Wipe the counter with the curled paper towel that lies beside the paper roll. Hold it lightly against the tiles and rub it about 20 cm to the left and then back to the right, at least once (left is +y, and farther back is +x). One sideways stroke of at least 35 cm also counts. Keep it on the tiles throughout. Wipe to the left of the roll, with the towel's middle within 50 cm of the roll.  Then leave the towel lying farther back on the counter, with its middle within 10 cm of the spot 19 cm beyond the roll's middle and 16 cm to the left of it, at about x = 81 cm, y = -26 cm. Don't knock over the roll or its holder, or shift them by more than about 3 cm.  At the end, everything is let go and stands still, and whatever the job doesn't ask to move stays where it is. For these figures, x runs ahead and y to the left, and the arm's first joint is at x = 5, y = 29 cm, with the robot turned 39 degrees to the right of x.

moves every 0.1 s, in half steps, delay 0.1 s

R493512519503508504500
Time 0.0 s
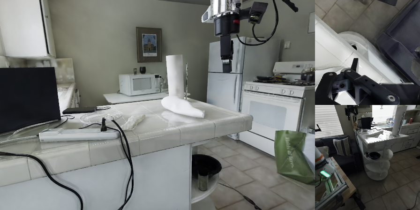C513 R558514392506600495458498409087e659437338

R486522538508516506500
R478536563511524510500
R477546580511530510500
R481542575512526508500
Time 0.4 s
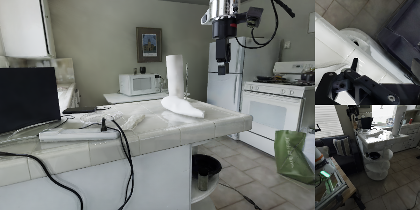C513 R555517396501600497452498412087e658437338

R481544580513526506500
R478542583513526506500
R474544585514528509500
R474546590514528509500
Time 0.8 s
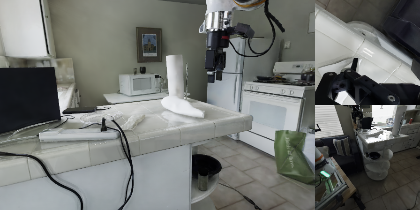C513 R551523407497600501442499419087e654437342

R473548591514528509500
R475548592514528507500
R481536571511522505500
R478534572511522505500
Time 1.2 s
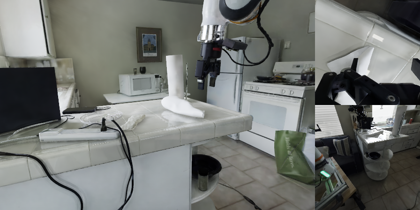C513 R548531419492599507432500427087e649438347

R474534576511524505500
R470536588513526506500
R470538590512526508500
R470536585512524508500
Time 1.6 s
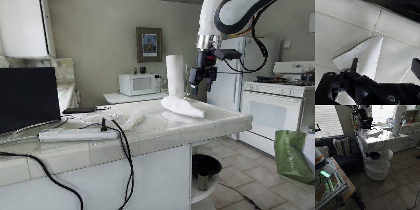C513 R545536428490599513424500435087e644440351

R475530574511522505500
R478522563509520504500
R482512547507514504500
R484506541507512504500
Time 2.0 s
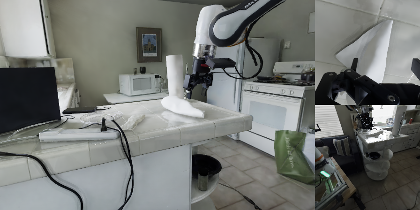C513 R542542437488598517418500443087e640442356

R488504539507512504500
R489504537508512502500
R490506535508512502500
R490506533508512502500
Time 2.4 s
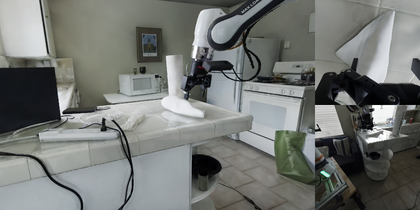C513 R540543440487597519416499446087e638443358

R490508533507510504500
R490506533505510503500
R493504528506508501500
R495500524504506500500
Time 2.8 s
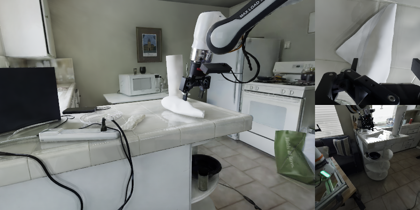C513 R539545443486597521414499450087e637443359

R495498520504504500500
R496496518
R497496516
R497496516
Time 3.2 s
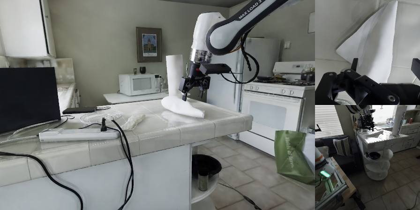C513 R539545444486597522413499451087e637444360

R497498514
R497500510
R497500505
hold
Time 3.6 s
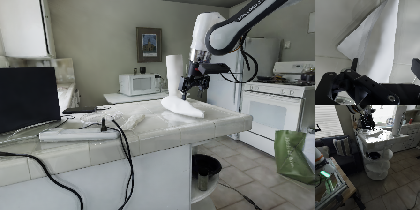C513 R539545445487596524413500452087e636444360

hold
hold
hold
R495526511513504506500
R489550522523508511500
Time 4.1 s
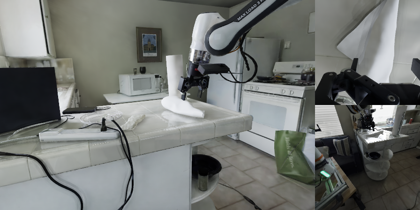C513 R538544446486596525412500452087e635444361

R493554514522508511500
R496564509517506511500
R495554506514506509500
R496544507514506509500
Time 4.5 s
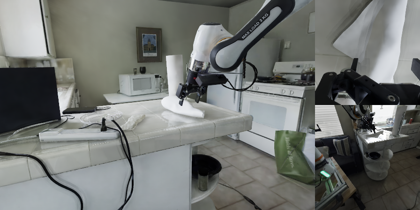C513 R536552450483592536411501455087e633446363

R497536505510504507500
R497526501506502505500
R498522499
R500518500
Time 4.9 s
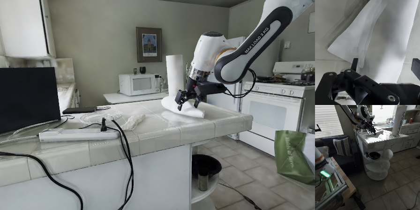C513 R535557453480589541410500457087e631448365

R500518500
R499518502
R499518502
R496516503
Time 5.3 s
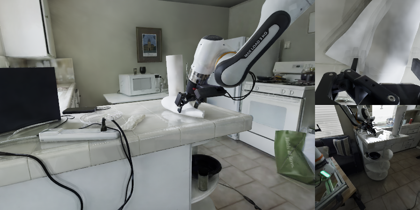C513 R535560453480589541410500457087e629448366

R496510503503500499460
R497504501503500499460
R496500500502500501460
R496498498502500501460
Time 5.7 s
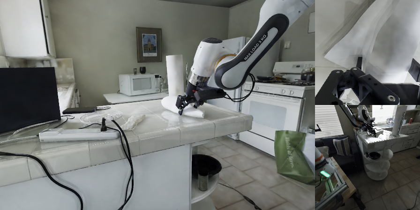C513 R535562454480589542410500457070e628449367

R499502497500502500460
R503506495498502499460
R505508494498502499460
R505508494498502499460
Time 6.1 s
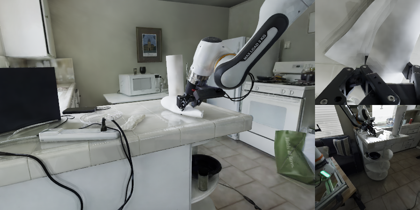C513 R534561454479588543410500457053e628449367

R505508494498502499460
R505508494
R505508494
R505508494
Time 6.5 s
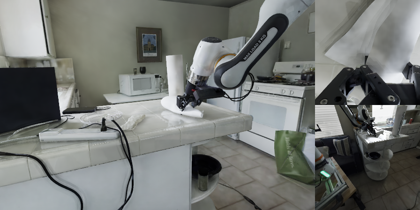C513 R534561454480588543410500457053e628449367

R505508494
R504508493
R503508495
R504508495
R504508495
R503508495
R503508495
R504508495
R504508495
R487508509
R470510525
R449510546
R427512562
R425514562
R417514566
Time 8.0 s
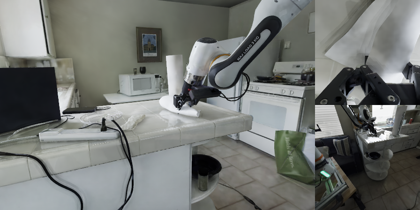C513 R530561459480588544409500459053e625452369

R411514568496494498490
R409514572496494498490
R406514574496494498490
R406514579496494498490
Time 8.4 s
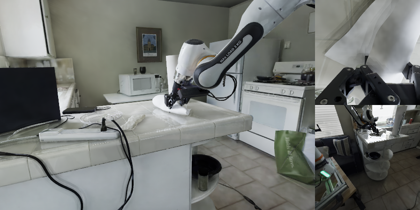C513 R520561467481588544408500460053e618459374

R408514580496494498490
R410514579496494498490
R412514580496494500490
R426514569496494500490
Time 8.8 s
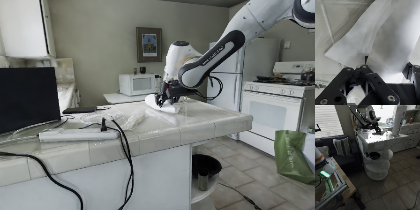C513 R509561476481588544408501460053e611469380

R439514557496494500490
R463514531496498500490
R481516506496502500490
R500514473494510499490
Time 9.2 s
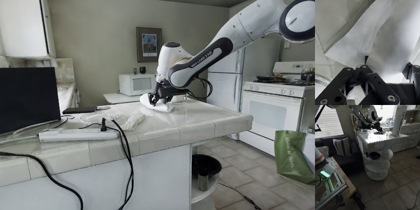C513 R501561482481587545408501460053e606477383

R512514444494518499490
R521514417494524499490
R530514392495528497490
R536516384493530496490
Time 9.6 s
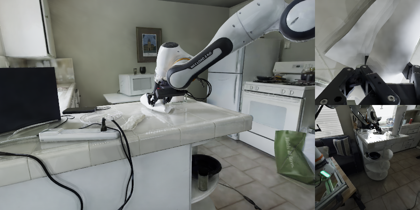C513 R501561478483587547406500467053e605476380

R543516381493530496490
R547516381491528496490
R548516388491526496490
R547514385493524496490
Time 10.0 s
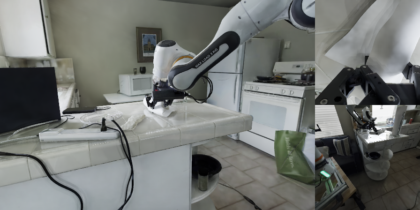C513 R502561464489587549402499480053e604470372

R545514384493524496490
R542514387493522496490
R538514385492520498490
R535514383495518497490
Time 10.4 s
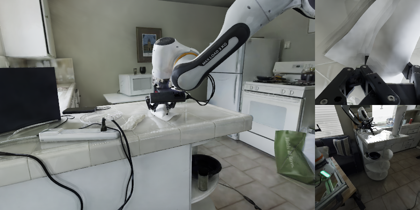C513 R504561450495587549401499490053e606464365

R532514389495516497490
R528514389495514497490
R526514392495512497490
R524514409495508497490
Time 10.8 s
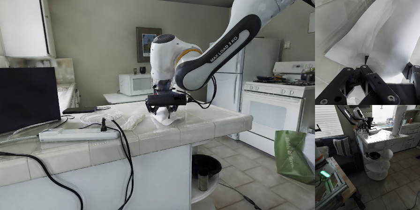C513 R506561436498587549400499497053e608460359

R523514425495506497490
R521514461495504497490
R522514491
R520514528495498497490
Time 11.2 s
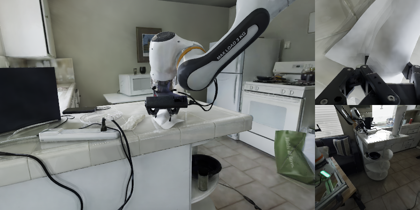C513 R506561428499588548400499500053e609458356

R520512554496496498490
R520512583496494498490
R514514605495492497490
R505514609495488497490
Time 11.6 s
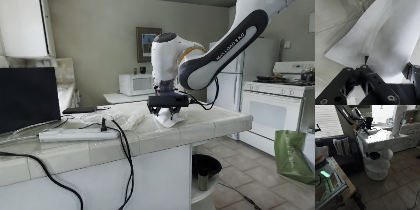C513 R508561434499587549400499500053e609458357

R493514610495488497490
R486514607495486497490
R480514604495486497490
R476514604496484500490
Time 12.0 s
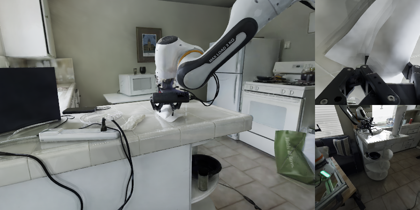C513 R510561449499587549400500498052e608461363

R471514606496482500490
R469516605496482500490
R464516605494478499490
R458516604494476499490
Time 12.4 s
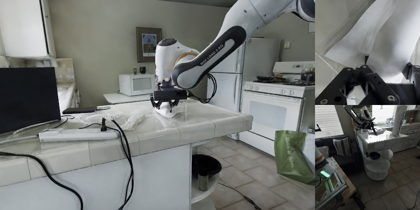C513 R509561463497587549400501492052e606467370

R456516603493474501490
R443516599493464501490
R434516590495458502490
R441516571495464502490
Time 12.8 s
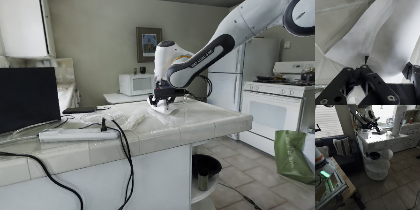C513 R505561476492587548402501481052e603475377

R435516546495460502490
R432516525496456500490
R440516513494462499490
R445516502493464501490
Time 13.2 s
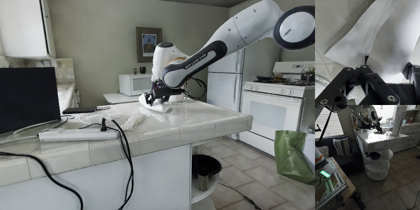C513 R497561483484587546407502464052e602483383

R453516495493468501490
R460516491493470501490
R465516490493474501490
R469516490492478503490
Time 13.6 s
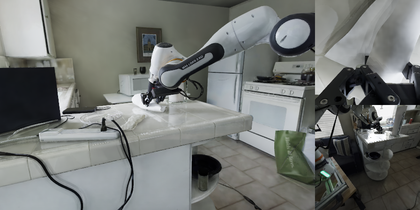C513 R492561482479587544412503453052e601487385

R472516489492478503490
R473516487492478503490
R472516484492478503490
R474516485492480503490
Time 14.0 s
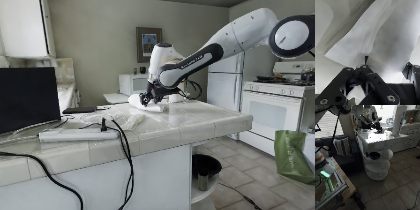C513 R489561481476587543415503447052e601489386

R479516488492484503490
R484516492492486503490
R487516494492488503490
R487516494492490503490
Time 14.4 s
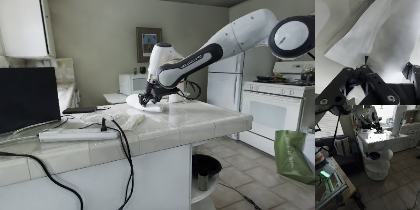C513 R488561480475588541417503444052e601489386

R489516495492490503490
R489516495493490501490
R489516495493490501490
R489516495493490501490
R489516495493490501490
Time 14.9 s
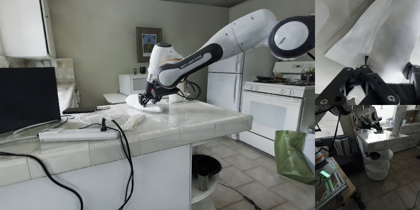C513 R487561480475588541417503444052e601489386

R491516496493490501490
R493506496492492503514
R496498498492492503512
R498496499493492501512
R502490501495492502507
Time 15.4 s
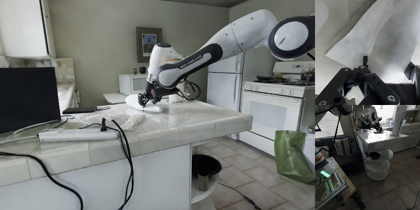C513 R487561480474588541418502443061e601490386

R501474503495492502500
R501458503495492502500
R504420497495492502522
R507382495495492502522
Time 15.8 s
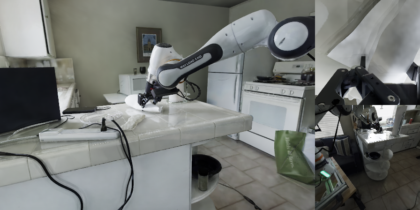C513 R487561480474588540418502443066e601489386

R515352483495492502520
R525336472495492502510
R529356468496492500500
R533384465494492499500
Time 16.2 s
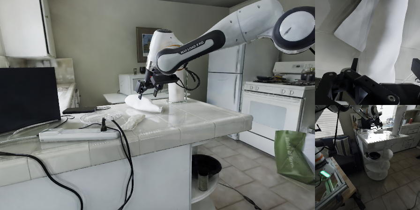C513 R487544478473587541418501443087e603484384

R529428472494492499500
R523458480494492499500
R518476486495492497500
R516482490496492498500
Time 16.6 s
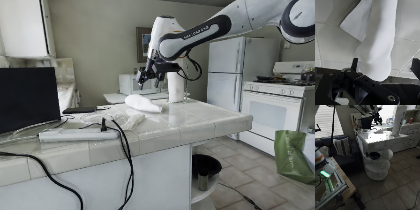C513 R489535476473588540418501443087e605477382

R512478493496492500500
R512474495496492500500
R512474495497492501500
R511480496
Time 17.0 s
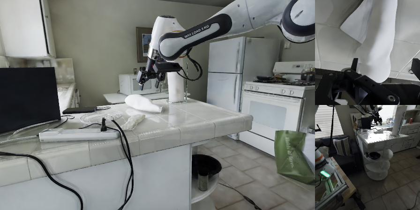C513 R490534475473588539419501442087e606476382

R507490495
R502500496
R499506497
R497506501
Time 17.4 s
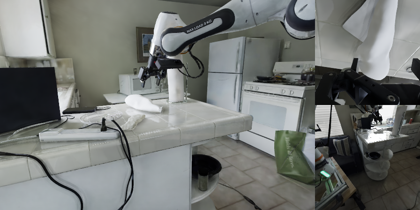C513 R491532474472588538420500440087e608473382

R498504504
R497500505
R496498505
R496498505
R496498505
R496498505
R496498505
R496498505
R496498505
R496500505
R496500505
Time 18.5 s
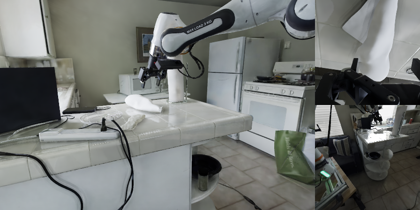C513 R491532474472589537420500440087e608473382

R496502503
R496502503
R498504504
R498502504
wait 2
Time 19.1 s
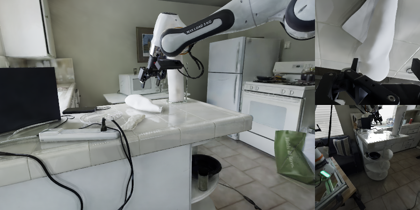C513 R491533474472588537420500440087e608474382

hold
hold
hold
hold
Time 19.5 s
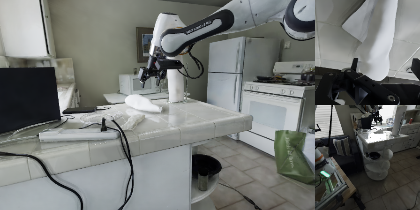C513 R491533475472588537420500440087e607474382

hold
hold
hold
hold
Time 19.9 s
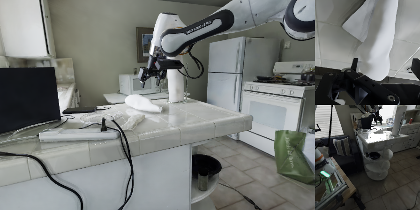C513 R491532475472588538420500440087e607474382

hold
hold
hold
hold
